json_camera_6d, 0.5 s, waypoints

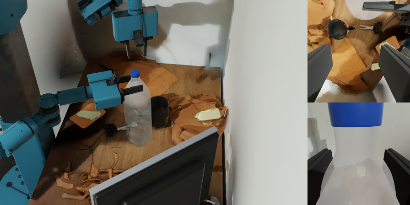R -57 -65 1250, 95 -20 22, 30 65 -70, 52. L -59 -170 1266, 0 73 68, -96 19 -20, 47. Camera 1105, 0 -73 -68
{"right": {"position": [-0.057, -0.065, 1.250], "rotation": [-0.001, -0.735, -0.678, 0.297, 0.647, -0.702], "gripper": 0.052}, "left": {"position": [-0.059, -0.170, 1.266], "rotation": [0.271, 0.655, -0.705, -0.963, 0.187, -0.196], "gripper": 0.047}}

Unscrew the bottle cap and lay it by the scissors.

{"right": {"position": [-0.058, -0.051, 1.267], "rotation": [-0.001, -0.731, -0.682, 0.291, 0.652, -0.700], "gripper": 0.011}, "left": {"position": [-0.059, -0.152, 1.250], "rotation": [0.271, 0.651, -0.709, -0.962, 0.193, -0.191], "gripper": 0.047}}
